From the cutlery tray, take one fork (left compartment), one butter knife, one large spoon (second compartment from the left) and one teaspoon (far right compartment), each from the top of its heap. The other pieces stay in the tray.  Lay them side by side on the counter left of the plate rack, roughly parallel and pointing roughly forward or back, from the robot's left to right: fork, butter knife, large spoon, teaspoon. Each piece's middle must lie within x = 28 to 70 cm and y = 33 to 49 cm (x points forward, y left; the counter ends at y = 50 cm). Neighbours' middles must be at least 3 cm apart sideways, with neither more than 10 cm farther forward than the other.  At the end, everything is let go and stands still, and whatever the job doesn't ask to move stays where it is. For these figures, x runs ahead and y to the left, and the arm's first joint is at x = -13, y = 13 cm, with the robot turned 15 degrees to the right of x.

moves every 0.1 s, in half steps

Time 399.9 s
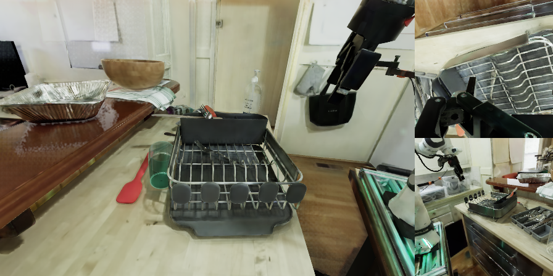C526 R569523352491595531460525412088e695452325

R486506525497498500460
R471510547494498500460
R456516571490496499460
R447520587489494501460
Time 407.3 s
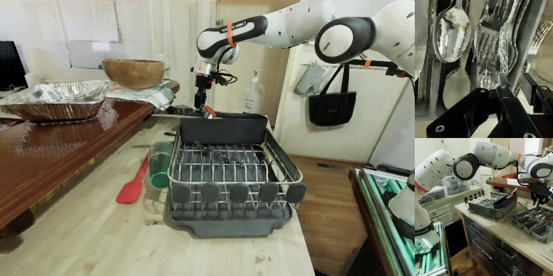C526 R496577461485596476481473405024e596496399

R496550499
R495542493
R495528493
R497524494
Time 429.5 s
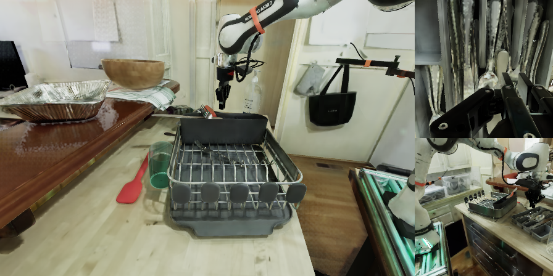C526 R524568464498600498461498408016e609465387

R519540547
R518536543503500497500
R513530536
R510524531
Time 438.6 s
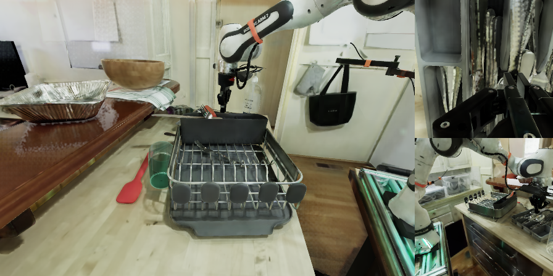C526 R525571470498600501462500408011e609468390

R490378374
R494382373
R499386374498502496490
R497400370
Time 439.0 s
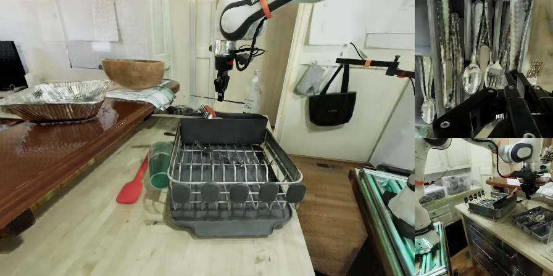C526 R520553452498600501463500407011e614458380

R495410366498502496490
R496434374498500496490
R496452386
R500466397
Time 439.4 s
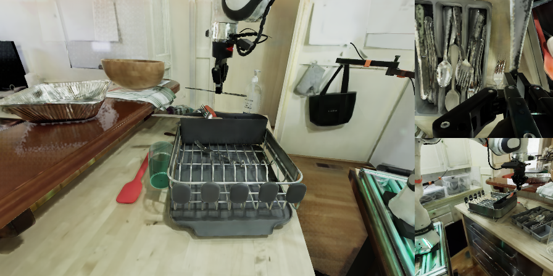C526 R517542434498600501466500406011e618451372

R504480428497502494490
R502486429
R499490424498500496490
R495490411
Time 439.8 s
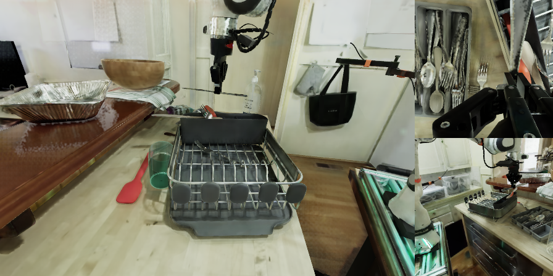C526 R515540423499600500467499406011e620449368

R495492425
R495492422500500497490
R494494421
R490496413500500497490
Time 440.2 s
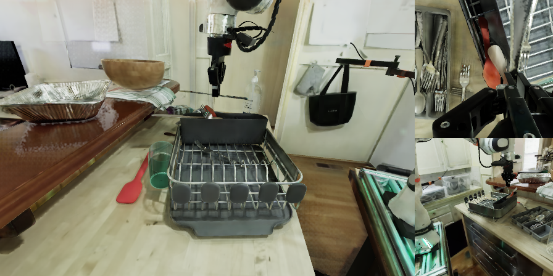C526 R513540413499600500469499405011e621448365

R493496431
R491498427501500499490
R490498425
R486500414501500499490
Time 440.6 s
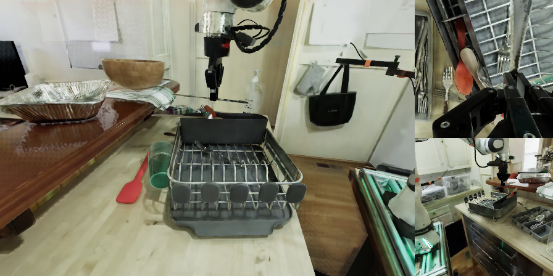C526 R511540401500600499471499404011e622447362

R488498433
R486500430
R485500427501502501490
R481502417501500501490
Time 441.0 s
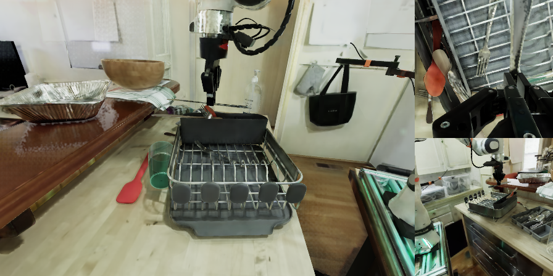C526 R508540388500600499474500404011e622447359

R486500433
R486502430
R484502429500502500490
R481504417
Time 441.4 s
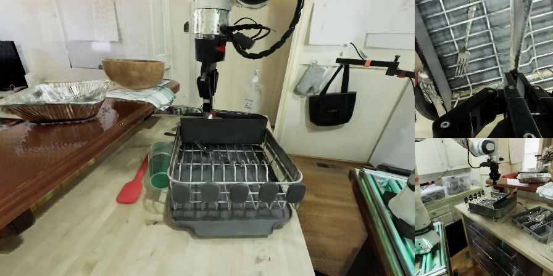C526 R506541376500600499476500403011e621446357

R484504434
R481506431501502501490
R478510429
R475512418500500500490
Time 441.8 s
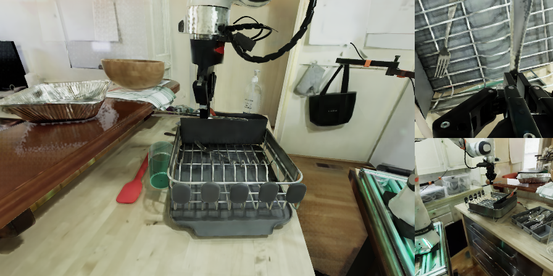C526 R504541365500600500477500403011e621446355

R477512433
R474514430
R468516428
R464518418500502500490
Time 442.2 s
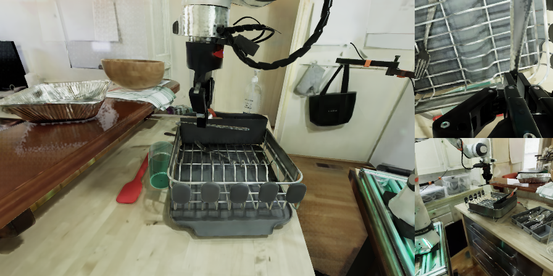C526 R503543353500600500479500402011e620447353

R466514434
R461514430
R461512427
R457514417499502499490
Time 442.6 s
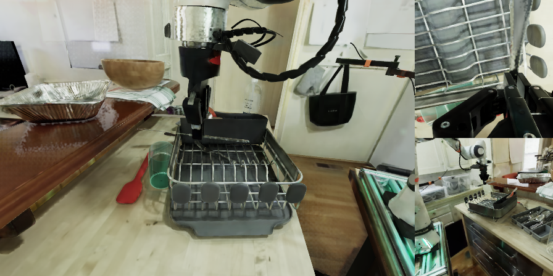C526 R500544342500600500480500402011e617448351

R462512432
R460514428
R460514425499502499490
R458516416
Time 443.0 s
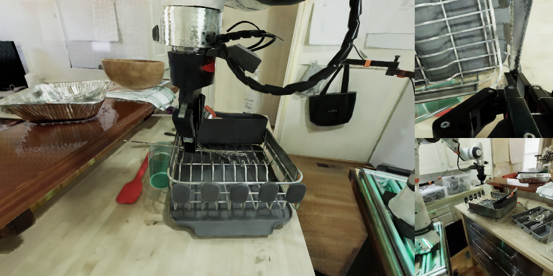C526 R497546331499600500482500402011e613450349

R463514431
R463522428
R461528427500504497490
R461534418500502497490
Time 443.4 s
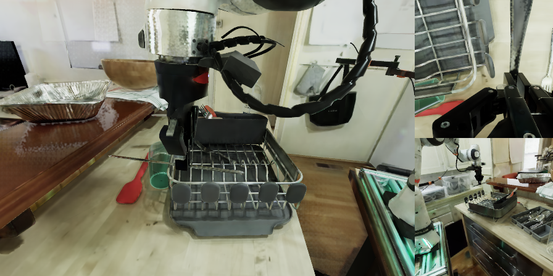C526 R495548320499600500483500401011e609453346

R466530434
R466542436
R465554441
R462564435499504499490
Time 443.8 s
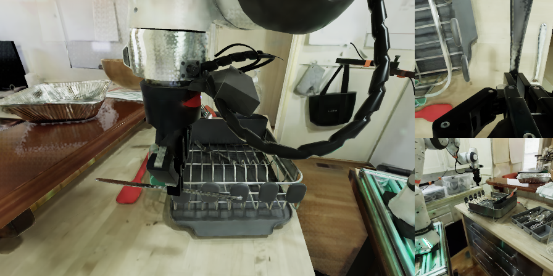C526 R493554310500600501485501401011e604456344

R465556446
R468566452
R468574460
R471586463
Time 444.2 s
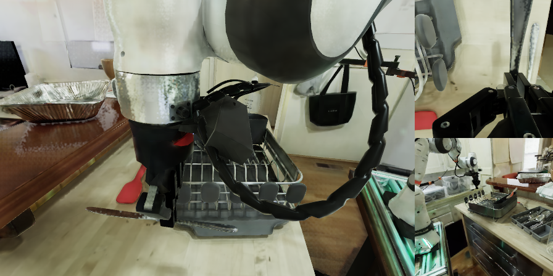C526 R491563304500600500485500401011e599461342

R473572470
R476578478
R475584486
R477592490
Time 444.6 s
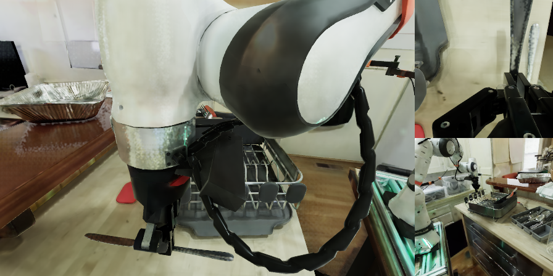C526 R490574300500600500486500401011e595465341

R478578494
R481576497
R483568498
R482560499
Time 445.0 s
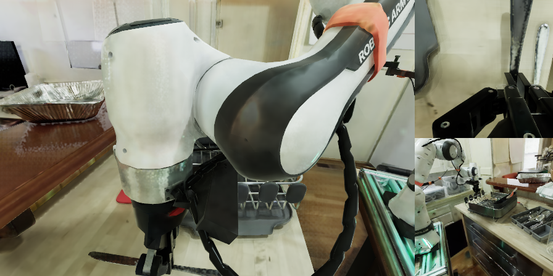C526 R490585300500600499485499401011e591470341

R483556501
R484548499
R484542499
R484536499
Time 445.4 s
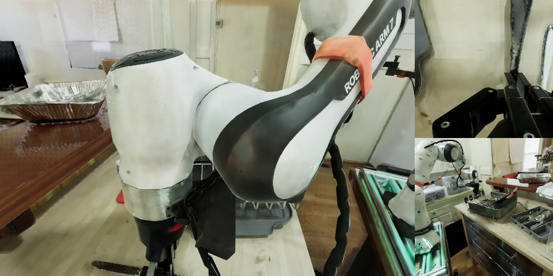C526 R490591300500600499485499401011e589472341

R483532501
R485524502
R485524502
R483526501
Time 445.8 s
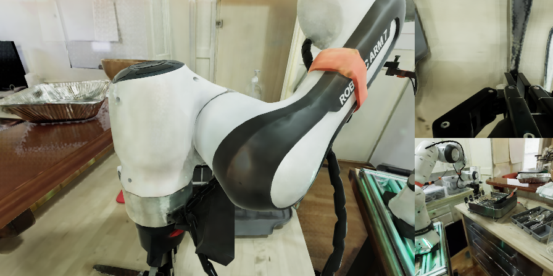C526 R490593300500600499485499401011e589474340

R483528501
R484524499
R484520499
R483514501
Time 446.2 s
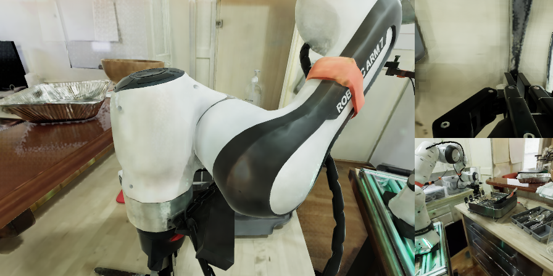C526 R490595300500600499485499401011e588475340

R483512501
R485510502
R486512501
R492510500
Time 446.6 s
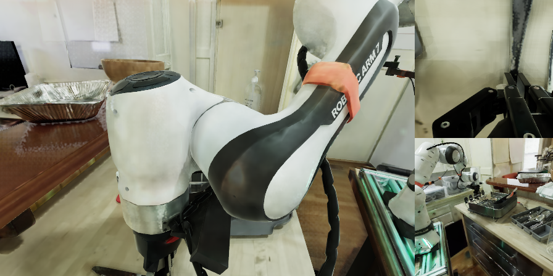C526 R488596300500600500483500401011e587476340

R496506502
hold
R503502503
R506502503
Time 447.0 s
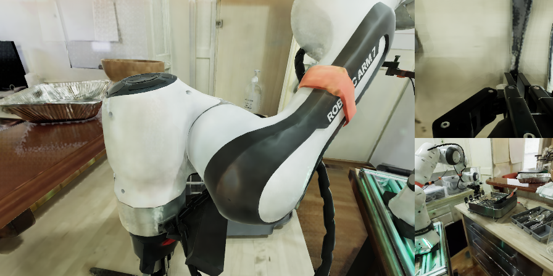C526 R487596299499600500483500402011e587477339

R506502503
R506502503
R506502503
R506502503
R506502503
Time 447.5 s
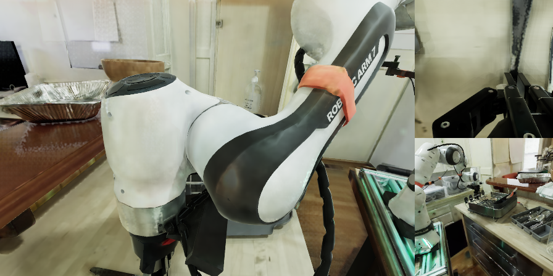C526 R487596300500600500483500402011e587477339

R504502501
R504502501
R504502501
R504502501
R504502501
R504502501
R504502501
R504502501500498500514
R504500501500498500510
R504498501500498500510
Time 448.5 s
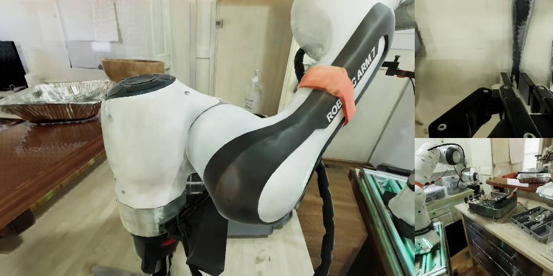C526 R488597300501600501483501402021e587477339

R500492497
R500454497
R500416497
R499370499
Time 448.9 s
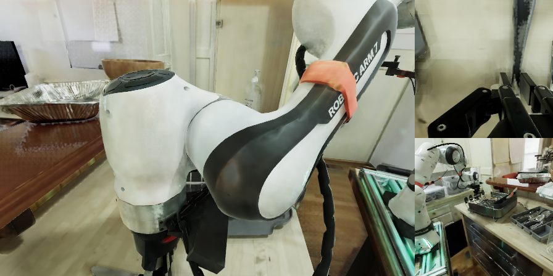C526 R488594301501600502483502402021e588475339

R499332499
R500358497
R508356510493498502500
R512360522493498499500
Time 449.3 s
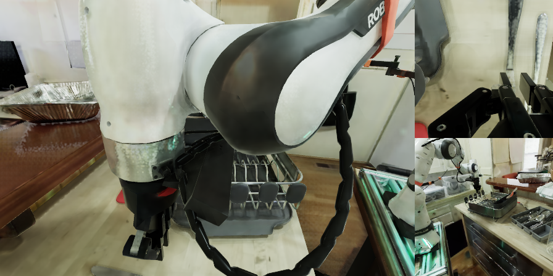C526 R487574302500600503482503402021e593467340

R518362552493500499491
R520360573492502500491
R523382581493502502494
R528408582493500502500
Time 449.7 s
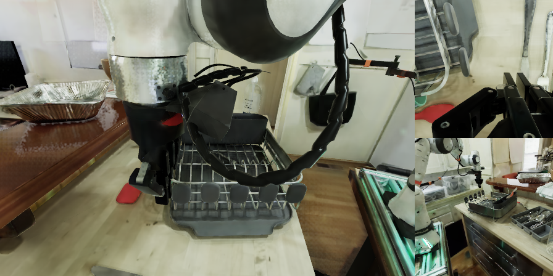C526 R488557315501600503480504402012e600461344

R535432578493500502500
R531456550493498502500
R532466551493498502500
R531470558493500502500
